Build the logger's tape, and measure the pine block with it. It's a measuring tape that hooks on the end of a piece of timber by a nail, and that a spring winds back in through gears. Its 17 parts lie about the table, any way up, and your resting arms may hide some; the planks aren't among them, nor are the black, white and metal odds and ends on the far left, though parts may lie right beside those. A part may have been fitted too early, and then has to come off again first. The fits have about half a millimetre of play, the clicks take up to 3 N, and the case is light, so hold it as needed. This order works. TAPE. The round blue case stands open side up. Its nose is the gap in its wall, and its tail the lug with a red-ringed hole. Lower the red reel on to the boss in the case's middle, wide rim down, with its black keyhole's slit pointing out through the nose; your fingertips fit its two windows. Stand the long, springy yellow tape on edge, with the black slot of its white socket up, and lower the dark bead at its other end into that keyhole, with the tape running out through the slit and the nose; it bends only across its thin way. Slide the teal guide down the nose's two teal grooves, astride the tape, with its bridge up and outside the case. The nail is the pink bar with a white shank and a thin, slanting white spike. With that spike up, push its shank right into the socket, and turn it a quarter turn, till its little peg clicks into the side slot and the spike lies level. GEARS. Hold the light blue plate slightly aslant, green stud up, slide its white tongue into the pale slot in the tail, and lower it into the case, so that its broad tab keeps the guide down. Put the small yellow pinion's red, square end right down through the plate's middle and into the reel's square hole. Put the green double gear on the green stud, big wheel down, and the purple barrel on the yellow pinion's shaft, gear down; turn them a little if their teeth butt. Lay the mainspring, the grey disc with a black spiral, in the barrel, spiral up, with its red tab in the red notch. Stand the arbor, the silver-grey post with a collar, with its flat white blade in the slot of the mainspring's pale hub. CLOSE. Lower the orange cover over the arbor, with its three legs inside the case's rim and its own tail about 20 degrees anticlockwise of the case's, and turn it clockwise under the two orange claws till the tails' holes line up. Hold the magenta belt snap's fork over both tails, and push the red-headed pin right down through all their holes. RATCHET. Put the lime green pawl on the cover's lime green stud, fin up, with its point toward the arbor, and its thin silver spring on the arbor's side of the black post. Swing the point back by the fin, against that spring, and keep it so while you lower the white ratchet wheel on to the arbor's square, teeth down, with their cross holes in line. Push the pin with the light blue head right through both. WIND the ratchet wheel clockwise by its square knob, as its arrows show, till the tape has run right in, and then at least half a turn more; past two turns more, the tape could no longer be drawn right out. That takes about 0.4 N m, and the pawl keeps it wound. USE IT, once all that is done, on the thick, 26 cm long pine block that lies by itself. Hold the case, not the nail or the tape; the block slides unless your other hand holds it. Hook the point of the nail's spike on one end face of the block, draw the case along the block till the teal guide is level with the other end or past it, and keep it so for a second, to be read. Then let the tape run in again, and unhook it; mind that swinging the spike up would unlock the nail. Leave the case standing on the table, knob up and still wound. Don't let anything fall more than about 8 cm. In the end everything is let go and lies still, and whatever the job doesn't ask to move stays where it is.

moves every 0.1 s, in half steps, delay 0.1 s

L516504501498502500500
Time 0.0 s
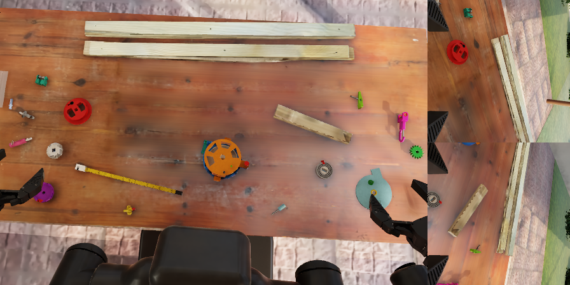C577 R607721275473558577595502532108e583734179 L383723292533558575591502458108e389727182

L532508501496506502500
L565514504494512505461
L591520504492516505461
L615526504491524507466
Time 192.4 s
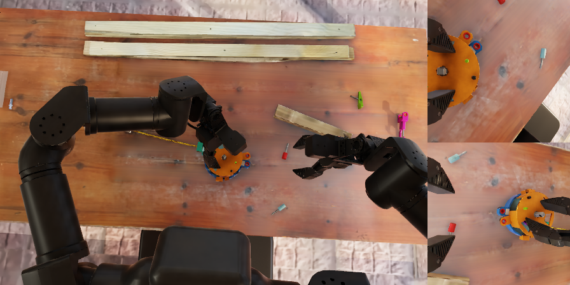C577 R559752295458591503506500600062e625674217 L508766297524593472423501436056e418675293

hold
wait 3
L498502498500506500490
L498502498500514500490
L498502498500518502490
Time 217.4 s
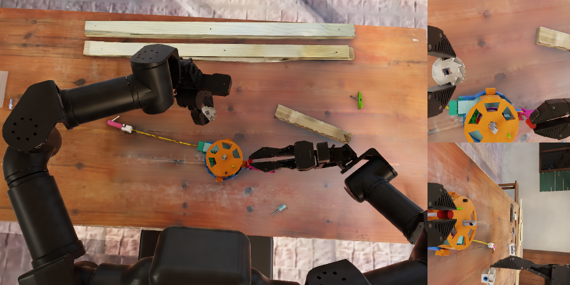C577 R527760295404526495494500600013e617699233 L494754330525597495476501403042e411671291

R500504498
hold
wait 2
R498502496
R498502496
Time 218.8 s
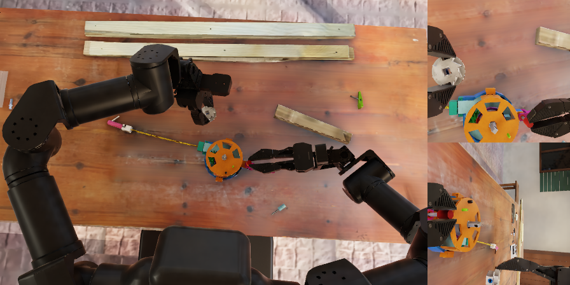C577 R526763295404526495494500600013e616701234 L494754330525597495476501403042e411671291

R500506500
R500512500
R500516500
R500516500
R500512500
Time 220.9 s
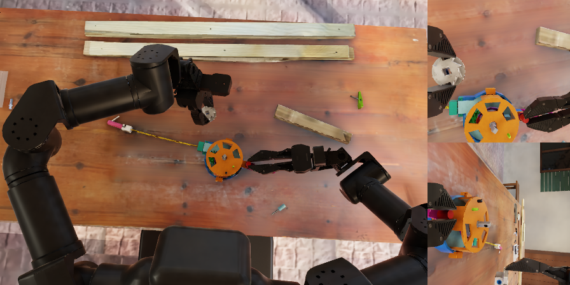C577 R526768295403526495494499600013e614705235 L494754330525597495476501403042e411671291

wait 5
R500502498500500498514
R500502498500500498511
R500502498500500500509
hold
hold
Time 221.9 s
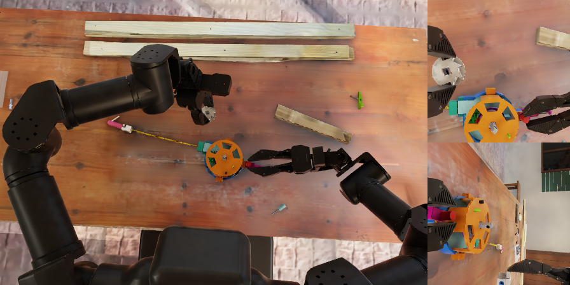C577 R527769294404526495494500600022e615705235 L494754330525597495476501403042e411671291

R498494502
R498494502
R506484501 L502498498497498490490
R514472503 L502496498492496483490
R514456517488504505516 L500492498485488471490
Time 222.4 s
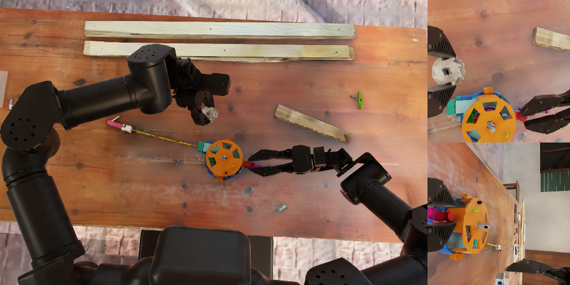C577 R527768294404526495494500600023e615704235 L495753329529595493477500403042e409672290

R505440532477510512516 L504488496478484460490
R482444548466516521512 L502488500476482450490
R465454557454518526500 L502488498473480446490
R455460556452518528500 L500488498471478446490
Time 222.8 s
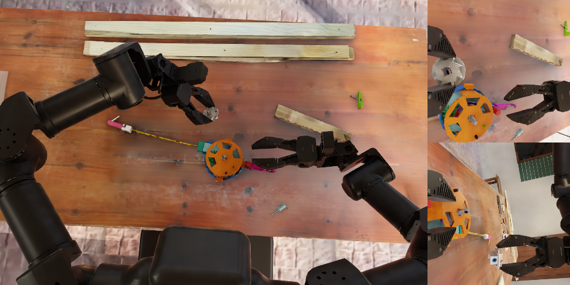C577 R527758302401514500503522598038e616701235 L496750328559579484486490402042e398682285

R455456558454520530500 L502488498473478446490
R455458558452520530500e487522507 L500490498473480446490
R455458558452520528500e486522505 L500490498471480446490
R460462552456518526500 L498492498471480446490
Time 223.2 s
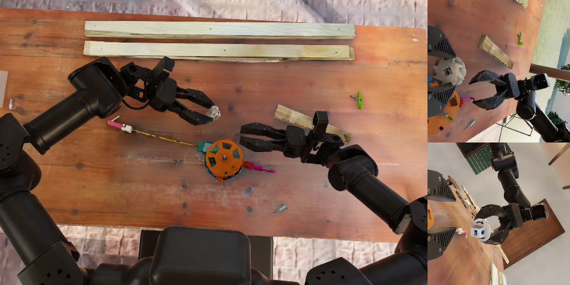C577 R518749315401494514509557582038e613705238 L498746327587545482493475404042e390696278

R466466543462514523500 L498492496471480448490
R475476530473510516500 L498494496474482452490
R481484518485506509500 L498494496476484456490
R491492509494504505500 L500498498483488469490
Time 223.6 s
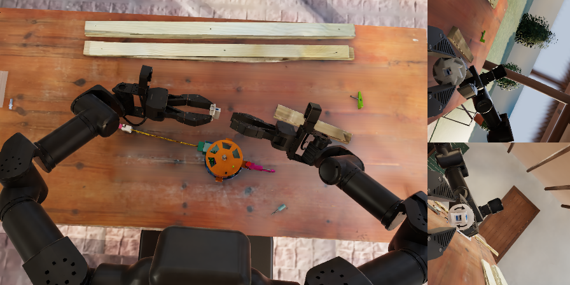C577 R512744323405485527507576565038e612707239 L498742327599506489493459409042e389708271

R496496500 L500502496490492483490
L500496500495496490490
hold
hold
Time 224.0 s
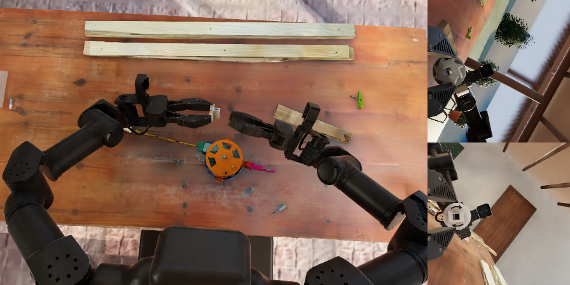C577 R511743323405484528506577564038e611707240 L498742326600493494492453412042e390714269

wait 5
R490500505
R481500508500498500500
R469496511
R465496515
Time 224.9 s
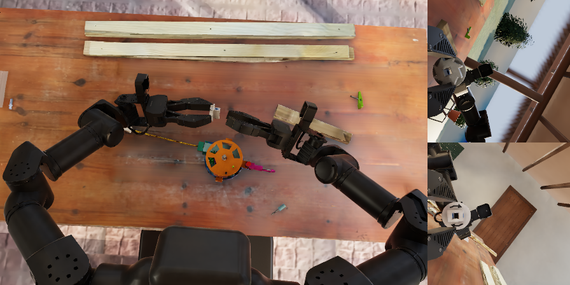C577 R508743324405484528506577563038e610708241 L498742326600493494492454412042e390714269

R469496511
R477496508
R486498505
R492498503
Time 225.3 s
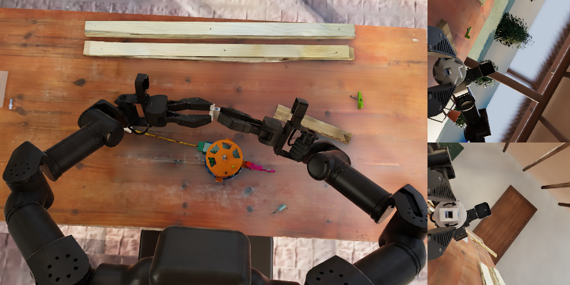C577 R502742326405484528506577563038e608710243 L498742326600493494492454412042e390714269

R496500502500498500460
R498498502500498500460
R500498502500500500472
R500500500500500500479
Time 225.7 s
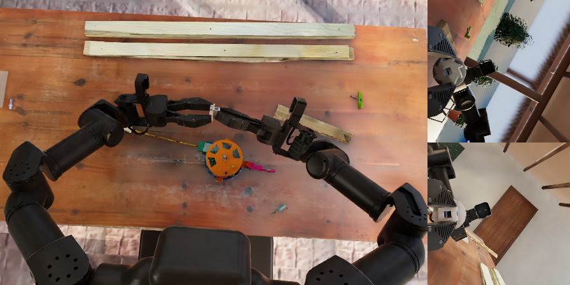C577 R502742326405484527505577563021e607710244 L498742326600493494492453412042e390714269

R500500500500500500479
R500498500500500500479
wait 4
L500500500500500500516
L500500500500500500516
L500502500500500500514
L500502500500500500506
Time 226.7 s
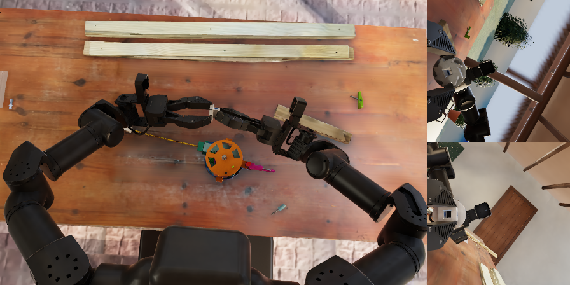C577 R502742326405484527505577563020e607710244 L498742326600493494492454412053e390714269

hold
hold
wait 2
R512506497502498496490 L482500500
R524510494503496494490 L462502501
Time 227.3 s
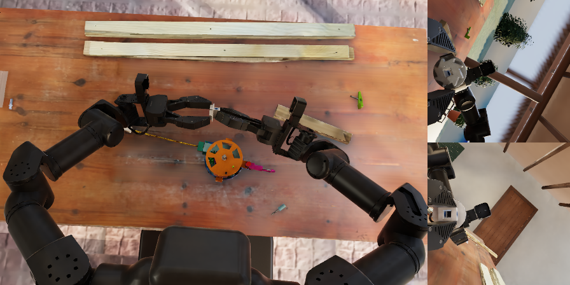C577 R502742326405485527505577564020e607710244 L498742326600493494491454412057e389713268

R518518498514486479490 L434514508506498520487
R502528504521476464490 L419522511509498537487
R495522514526470456490 L423520513515498553490
R491524513530468453490 L438524507518498563500
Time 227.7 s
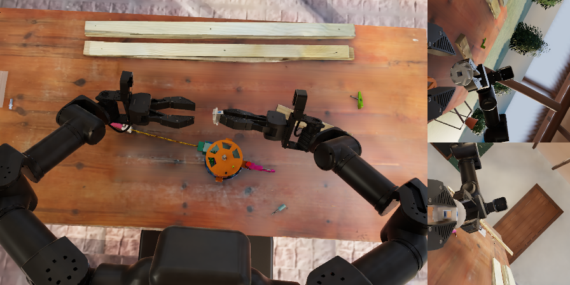C577 R504747326401501513511568573020e607706248 L484747327599513495501457410047e382706266

R491522515530468453490 L442518507520500565500
R489524513528468451490 L442518507520500567500
R489522513530466451490e468474551 L442518507520498567500
R489522513530466453490e464476549 L442516505520500567500
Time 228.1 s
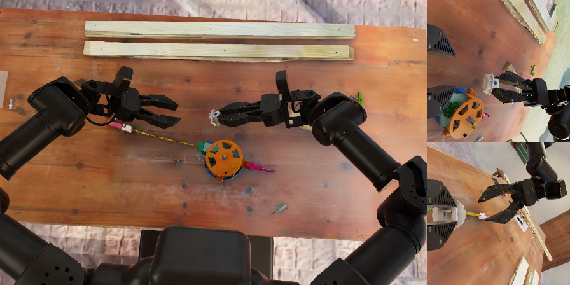C577 R503754328407537493512546588020e603698259 L471754329580559501520474405044e374692263

R485520515528468455490 L446516505517500561500
R487522513530466453490 L452514506517500557500
R489526509530466451490 L468512503512500541500
R489526507528466451490 L484504501508502525500
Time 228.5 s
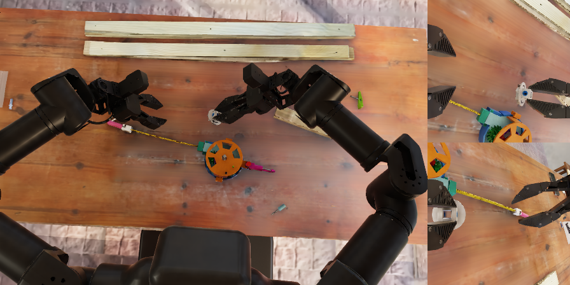C577 R502760331429569485502523597020e594692269 L459759330548587510528496404044e374684265

R486526505528464451490 L488502501503500512500
R489526507528466451490
R489532507526468454490e437480536
R491540507526468456490e436490530
